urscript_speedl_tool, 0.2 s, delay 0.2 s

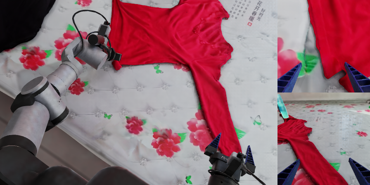R 334 1018 143, 40 27 88, 91 1 -42, 103. L -140 1158 555, 14 87 48, 95 1 -30, 93. Camera 1185, 0 95 30, 100 0 0

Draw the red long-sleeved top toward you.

speedl(in_tool([0.000, 0.000, 0.000, 0.00, 0.00, 0.00]), a=5) # right
rq_move(0) # right
speedl(in_tool([0.016, -0.006, -0.007, 0.00, 0.00, 0.00]), a=5) # left
rq_move(26) # left
